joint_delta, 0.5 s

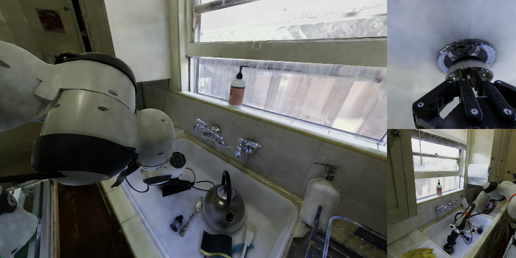R joints -45 75 35 -115 -15 177 -88, 525 87 -145, 14 54 -83, -95 32 5, 15. Camera 236 -464 501, 58 67 -46, 76 -65 2

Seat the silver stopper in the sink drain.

R510541490538494501486485
